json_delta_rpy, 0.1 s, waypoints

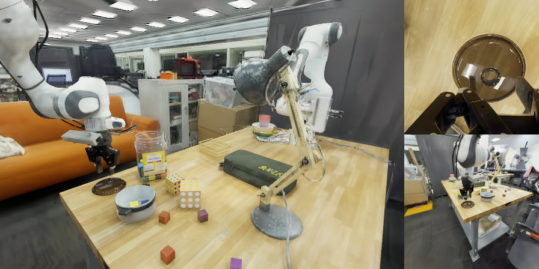R 565 180 76, -2 -1 -100, -17 98 0, 52. Camera 143 -477 440, 84 46 -29, 49 -87 1

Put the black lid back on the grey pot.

{"arm": {"position": {"x": 5.2, "y": 1.4, "z": -41.2}, "rotation": {"roll": 0.6, "pitch": -1.0, "yaw": 0.5}, "grip": 0.60}}
